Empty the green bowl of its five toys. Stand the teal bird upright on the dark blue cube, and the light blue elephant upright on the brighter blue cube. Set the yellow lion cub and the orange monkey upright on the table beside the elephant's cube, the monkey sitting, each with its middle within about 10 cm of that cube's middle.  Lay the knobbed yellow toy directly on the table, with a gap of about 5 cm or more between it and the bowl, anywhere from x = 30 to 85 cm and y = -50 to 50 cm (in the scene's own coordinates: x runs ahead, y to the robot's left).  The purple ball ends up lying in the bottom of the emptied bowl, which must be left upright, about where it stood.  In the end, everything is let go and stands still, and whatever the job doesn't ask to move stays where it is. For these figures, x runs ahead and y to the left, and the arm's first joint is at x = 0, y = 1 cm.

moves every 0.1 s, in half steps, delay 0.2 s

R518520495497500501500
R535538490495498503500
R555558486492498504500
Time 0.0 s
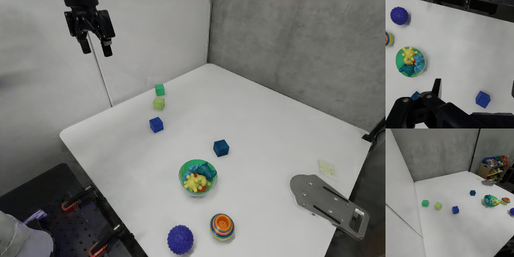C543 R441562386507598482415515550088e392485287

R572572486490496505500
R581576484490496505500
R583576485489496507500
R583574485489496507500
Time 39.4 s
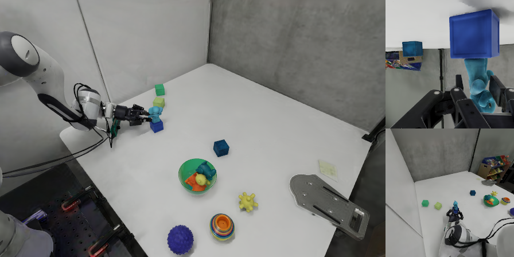C543 R455666447597524508493495600040e382557366

R433466472489500520500
R459458457481498534500
R495450437475496544500
R515446423474494553500e560324452
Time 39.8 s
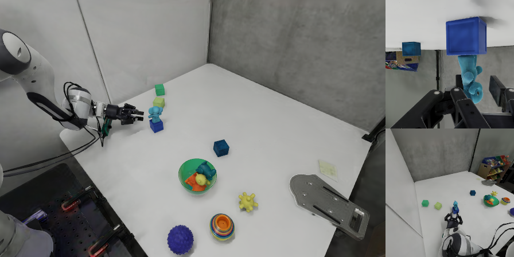C543 R445665447596525511490496599040e378555365

R530444409476492555500e574322442
R535442400476492553500
R528450408481492544500
R529452411483490539500
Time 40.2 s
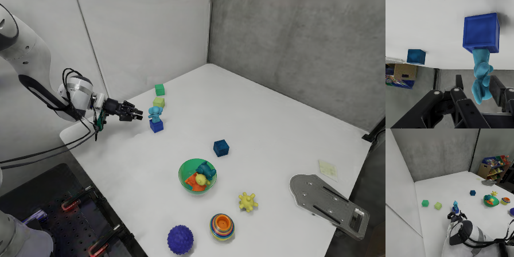C543 R447658440588546509486508599040e385535360

R533456414486488535500
R539456412487486534500
R531462432491490527500
R537462432494490525500
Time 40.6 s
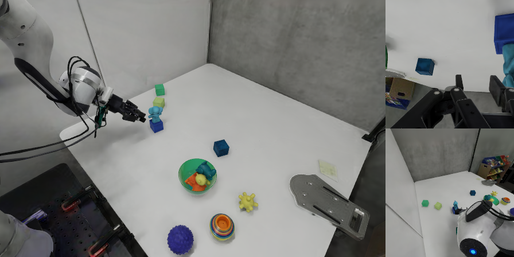C543 R452653430579560507481513597040e393520354

R539462433494490525500
R547462427493488527500
R540466442495490522500
R545464439495492522500
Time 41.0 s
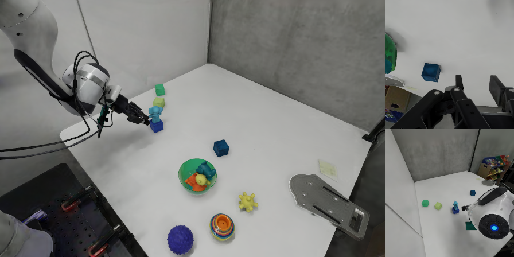C543 R459649419570571507474516595040e400510346

R547464440495490522500
R553464433497490522500
R543468445498492518500
R548470442498492518500
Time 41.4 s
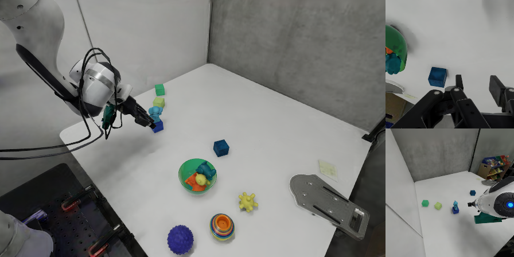C543 R467646411563578506468518593040e407504339

R551472441498492518500
R559472437498492518500
R549476447499494516500
R552476445499494516500
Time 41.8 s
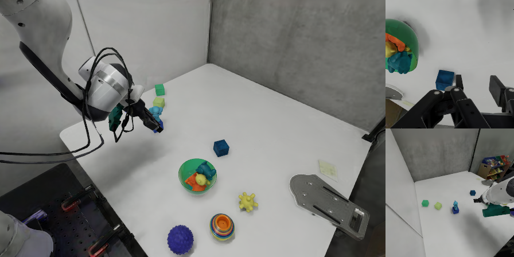C543 R475644402556583506463518591040e412501333

R552478445499494516500
R560480440500494519500
R548482450501496515500
R553486448501496515500
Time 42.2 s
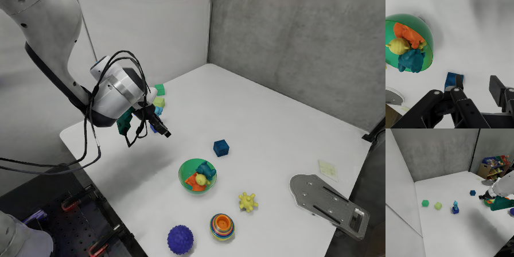C543 R483642394550587506458518589040e417499329

R555488447502496513500
R564492441501494515500
R553490454502496513500
R555496453502496513500
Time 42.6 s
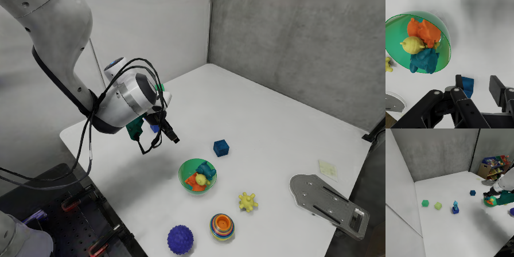C543 R492642386543590506455516588040e422498325

R557502454502496513500
R563510449502494513500
R553508461501496511500
R552520462503496509500
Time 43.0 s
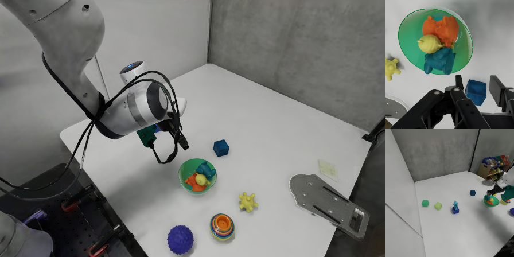C543 R500643378537593505451515586040e427498321

R550526470503496509500
R550532476503496509500
R551530481502498507500
R548526488503498505500
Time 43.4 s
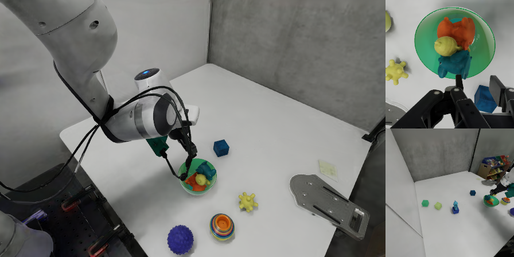C543 R507645371532595505448513585040e433500318

R539524498
R532524506
R526522511
R523522512
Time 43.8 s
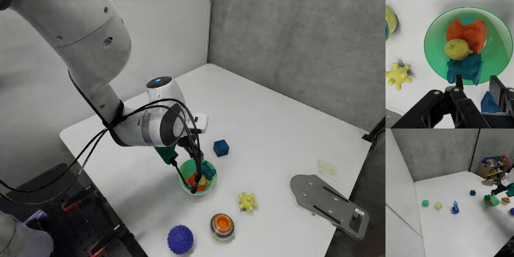C543 R511649367529595504446513583040e439502317

R523520512
R526520511
R527518509
R525512506504504499500
